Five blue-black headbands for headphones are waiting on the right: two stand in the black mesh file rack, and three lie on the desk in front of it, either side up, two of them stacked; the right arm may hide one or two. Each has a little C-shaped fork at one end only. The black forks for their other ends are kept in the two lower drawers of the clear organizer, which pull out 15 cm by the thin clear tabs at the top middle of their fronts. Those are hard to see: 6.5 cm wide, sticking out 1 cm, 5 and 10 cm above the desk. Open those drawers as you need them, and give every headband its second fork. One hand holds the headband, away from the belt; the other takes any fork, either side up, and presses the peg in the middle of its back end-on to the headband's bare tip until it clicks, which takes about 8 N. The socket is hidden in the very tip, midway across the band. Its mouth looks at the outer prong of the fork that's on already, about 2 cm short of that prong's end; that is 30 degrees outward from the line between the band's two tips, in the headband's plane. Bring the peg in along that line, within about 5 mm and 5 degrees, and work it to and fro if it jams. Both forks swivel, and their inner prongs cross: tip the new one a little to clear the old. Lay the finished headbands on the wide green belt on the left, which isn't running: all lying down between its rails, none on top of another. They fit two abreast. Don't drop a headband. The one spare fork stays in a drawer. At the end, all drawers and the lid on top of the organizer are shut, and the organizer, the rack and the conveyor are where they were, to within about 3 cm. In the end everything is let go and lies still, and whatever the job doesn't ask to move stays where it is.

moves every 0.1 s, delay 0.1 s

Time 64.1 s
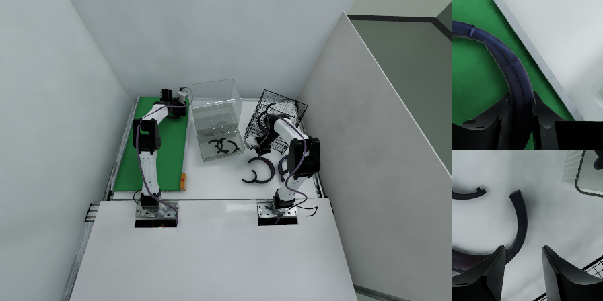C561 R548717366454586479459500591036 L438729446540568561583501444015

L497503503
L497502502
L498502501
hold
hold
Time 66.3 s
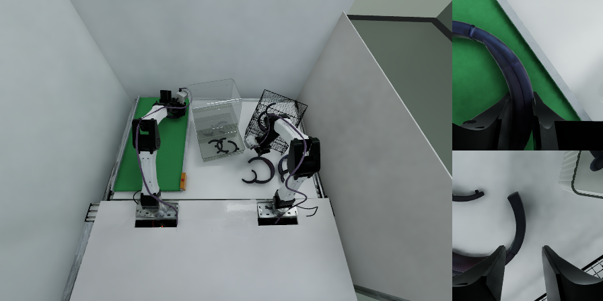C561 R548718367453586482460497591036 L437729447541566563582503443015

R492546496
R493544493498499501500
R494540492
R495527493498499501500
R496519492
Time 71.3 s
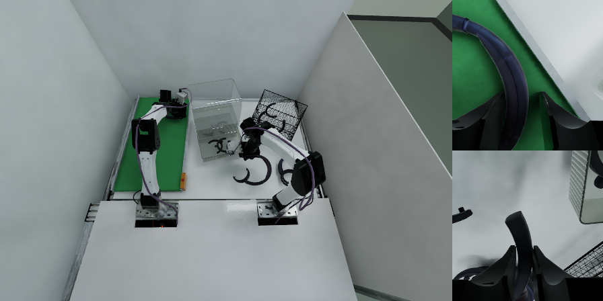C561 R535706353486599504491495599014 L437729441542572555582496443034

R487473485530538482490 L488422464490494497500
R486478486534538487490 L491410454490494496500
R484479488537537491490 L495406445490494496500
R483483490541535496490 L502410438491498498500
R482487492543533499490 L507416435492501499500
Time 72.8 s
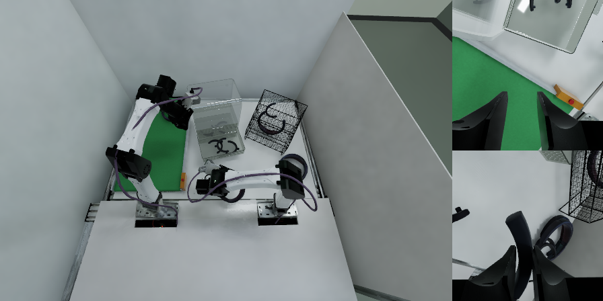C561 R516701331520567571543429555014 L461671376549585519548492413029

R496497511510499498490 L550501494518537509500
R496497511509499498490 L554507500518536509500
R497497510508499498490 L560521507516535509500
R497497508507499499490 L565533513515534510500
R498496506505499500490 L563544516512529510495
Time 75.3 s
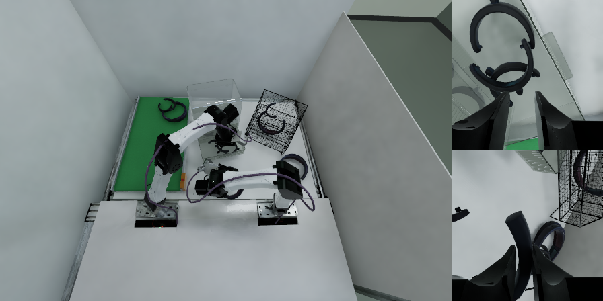C561 R515700334520560577542423549014 L503702371532595496475505403024

hold
hold
L502509500502504500500
L505518501504507500500
L505532500503506501500
L505539499501504500500
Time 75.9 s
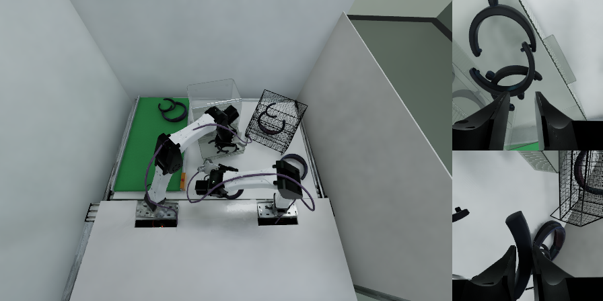C561 R515700334520561577542424549014 L503708371531595496471505405024

L503536499501501500500
L501533500500500500500
L500524498
L499517497500500501500
L498511497
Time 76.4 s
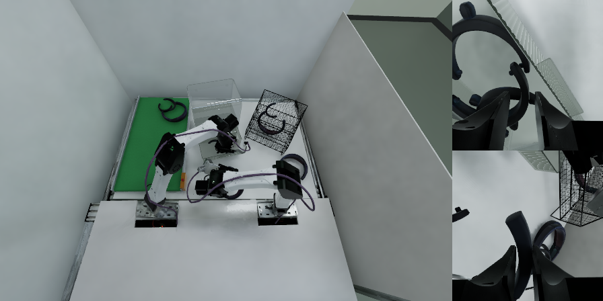C561 R515700334520561577542424549014 L503719370529595495470504405024

L499505498
L498504498
L498504497
L497504497
L497504497
L497504496
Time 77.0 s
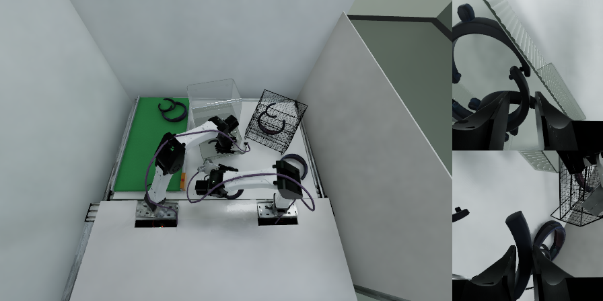C561 R515700334520561577542424549014 L504719370530595495469505405024

L498503497
L499501498
hold
hold
hold
L500499500499500500476
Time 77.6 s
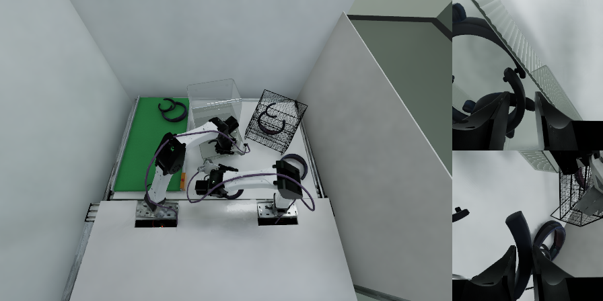C561 R515700334520561577542424549014 L503720370528596495469504405024

L500499500499500500476
L500499500499500500487
L500499500500500500491
L500499500500500500491
L500499500500500500491
L496488496498498501491
L492476492496497502491
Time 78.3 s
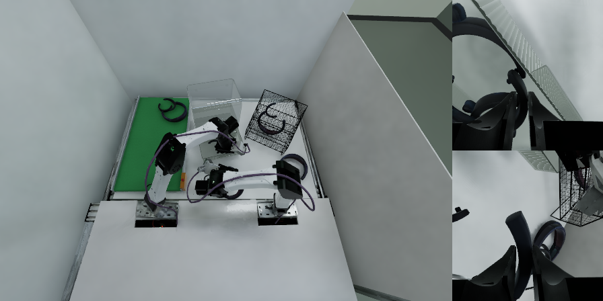C561 R515700334520561577542424549014 L503720369528596494469504405010

L491459491496492502491
L493446493496486500491
L486446487495475499491
L479449481493466499491
L470451476492460499491
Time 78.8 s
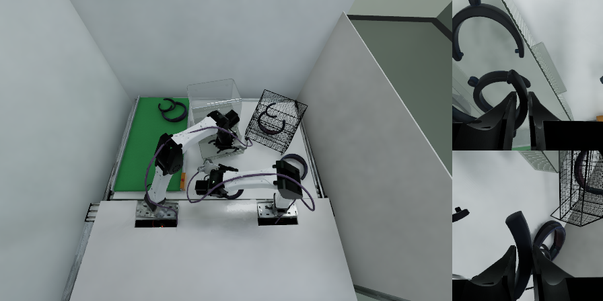C561 R515700334520561577542424549014 L501707367528596494484499401010

L467448477493458498491
L463450481494456497491
L461454485495455497491
L461460487494455497491
L462464488494456497491
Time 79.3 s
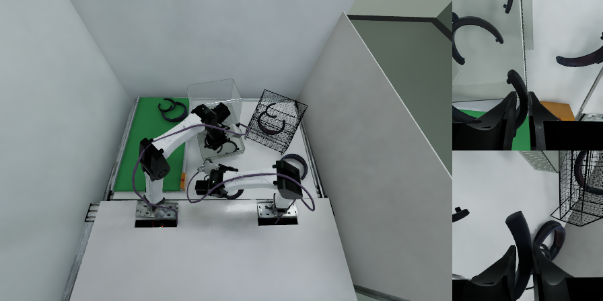C561 R516700334520561577542424549014 L491690361533594503531492405010

L463468490494456496491
L463471490494456496491
L465475492495456495491
L466477493495456495491
L469481495495456494491
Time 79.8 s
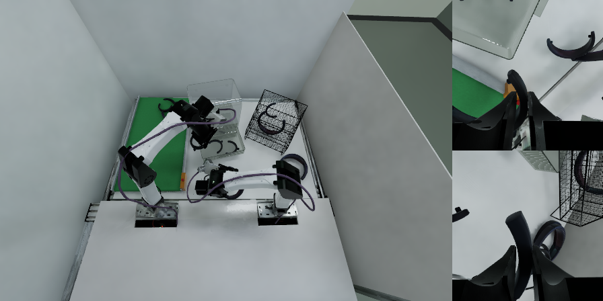C561 R516700334520561577542424549014 L478680358534593513572484432010

L470484497495456494491
R485493503503498503490 L472488499494456494491
R471487507506496507490 L474491501494457493491
R450477516509494513490 L476494502494457493491
R431469524513493518490 L477497503494457493491
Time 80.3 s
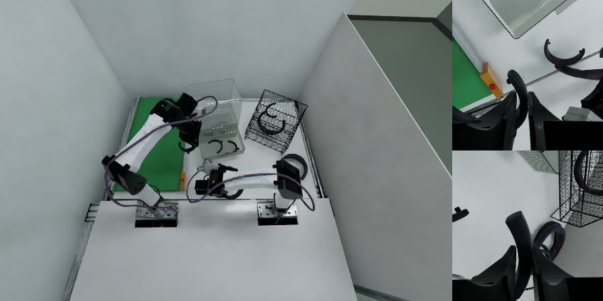C561 R513698335517561578543425550014 L468676357531593521594474476010

R428472532513495517490 L480499506494457493491
R433478538511498513490 L481500508494457492491
R449484534508500508490 L483503511494457492491
R461487528506502506490 L484505513495457492491
R474489518505501505490 L486508515495457492491
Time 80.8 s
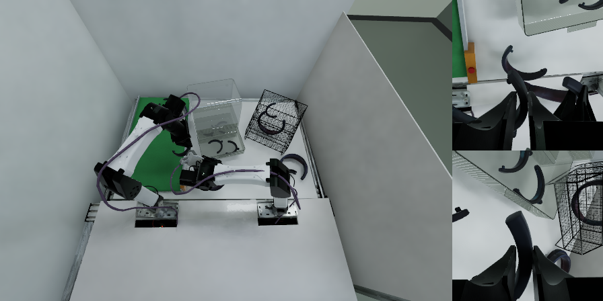C561 R493691343506557582550427547014 L461678357526594523591469526010

R482491512505501505490 L486510516495457492491
R488494510504501504490 L486513518494457493491
R489495509504502504490 L486515519493457493491
R489495509504502504490 L486516519494459494491
R489495509504502504490 L487517518495460494491
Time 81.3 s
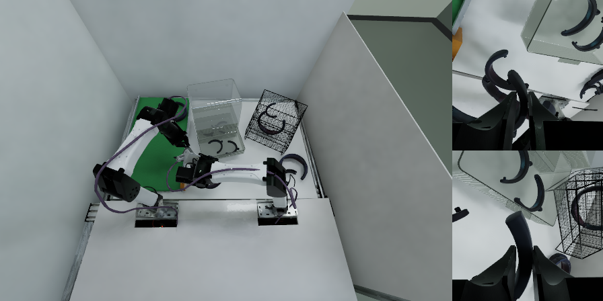C561 R490690344505556582551427547014 L457685360521595521566470569010

R491496508504502503490 L495517511497466496491
R494497506503501503490 L503516505498472497491
R496498504502501502490 L510511498500483499491
R497498502 L514506494501493499491
L511502496503497500492
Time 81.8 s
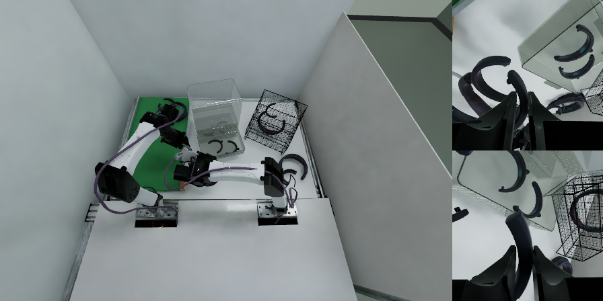C561 R488689346505554584553427543014 L458692360518597518544476587010

L504500499503498500491
L499499502504497500492
L497498503504497500492
L497498503504497501492
L497498503504498501492
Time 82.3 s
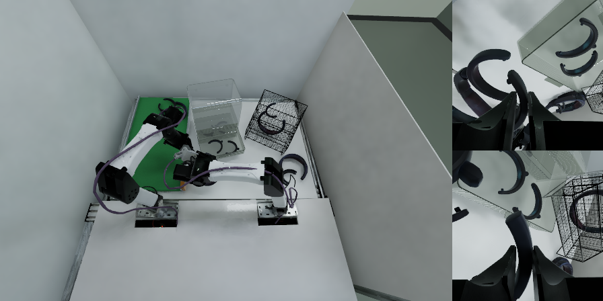C561 R488689346505554584553427543014 L460692359518597518543476587010

L497498502503498501492
L498500502
L499500501
hold
hold
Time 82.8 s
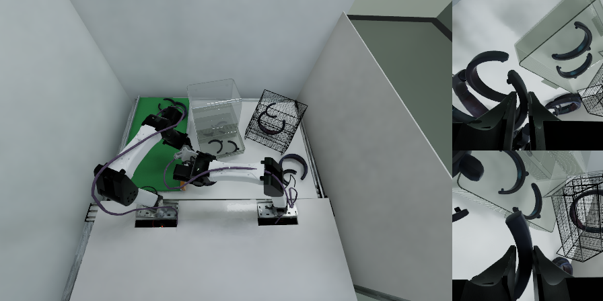C561 R488689346505554584553427543014 L459691360517596521542473587010

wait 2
R498497499500499501490 L502501499
R495494498500498502490 L502500499499500499492
R493491497501498503490 L503500499
R490488497501497504490 L503500499
R490488496501497505490 L504500499499499499492
R490488496501497504490 L504500498
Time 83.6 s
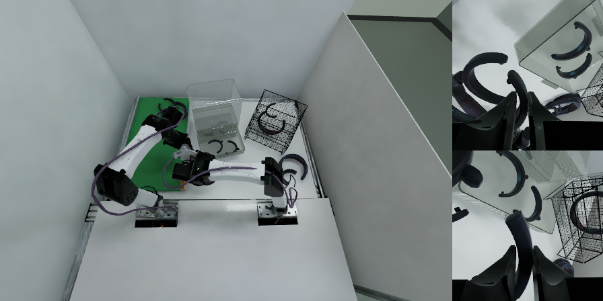C561 R486687347503553585555428543014 L459691359517596521541474587010

R492489496501497504490 L504500499
R492490495500498504490 L503500499
R494493495500498503490 L502501499
R495494495
R497497495
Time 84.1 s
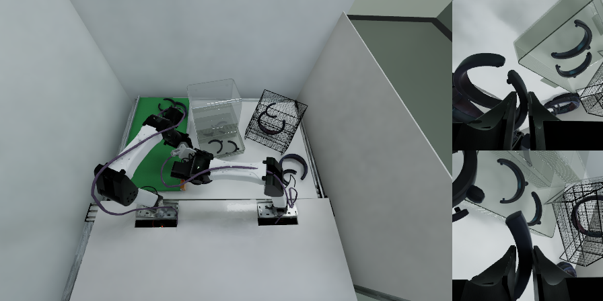C561 R484684347501553585557430543014 L460691359517596521541474587010

R498498494
R498498495
R498498495
R498498495
R498498495
R499499497
hold
